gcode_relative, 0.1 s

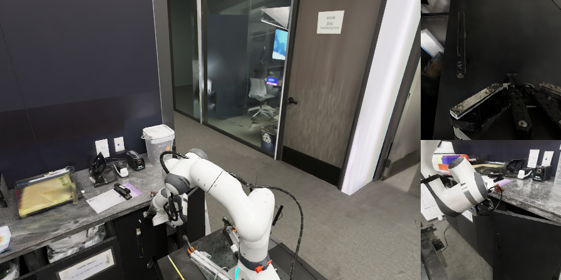R 685 214 -117, 57 16 -80, -9 99 13, 0. Camera -542 554 923, 77 -49 -40, -54 -84 0

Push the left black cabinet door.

G91 G1 X-16.7 Y-4.5 Z13.2 A0.0 B0.0 C0.0 S40.4
